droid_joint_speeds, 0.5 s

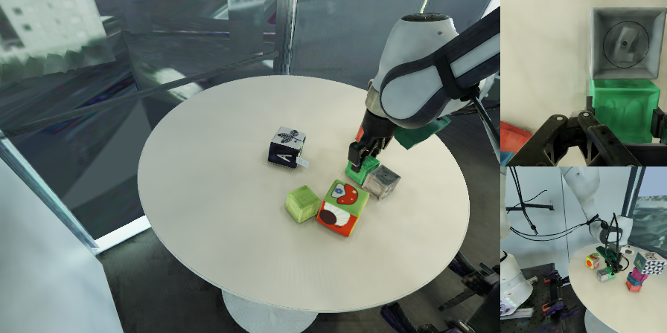R joints -6 24 -1 -126 0 149 -5, 554 -55 42, -2 0 -100, -1 100 0, 50. Camera 319 455 523, 58 -39 -71, -56 -83 0

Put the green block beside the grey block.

[0.00, 0.00, 0.00, 0.00, 0.00, 0.00, 0.00, 0.89]
